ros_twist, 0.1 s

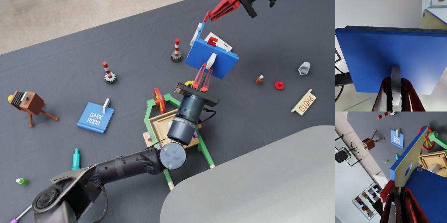R 538 -212 345, 9 78 -62, -54 -48 -69, 0. L 444 -150 278, 67 -71 22, 68 71 20, 10. Camera 169 79 783, 37 -16 -91, -40 -92 0

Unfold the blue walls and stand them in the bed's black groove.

right_twist: {linear: {x: -0.002, y: 0.004, z: 0.003}, angular: {x: 0.00, y: 0.00, z: 0.00}}
right_gripper: {position: 0.000}
left_twist: {linear: {x: 0.019, y: 0.008, z: 0.006}, angular: {x: -0.06, y: 0.05, z: 0.06}}
left_gripper: {position: 0.000}
